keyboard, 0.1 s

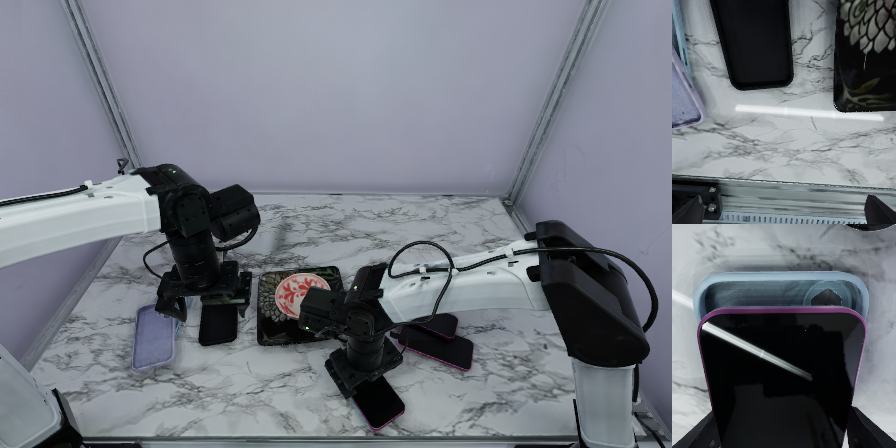R 59 624 313, 4 100 5, 85 -6 52, 72. L -201 503 365, -1 100 -1, 99 1 11, 94. Camera 652, 1 64 77, 100 -2 0

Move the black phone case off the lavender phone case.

R> x14 L> x1
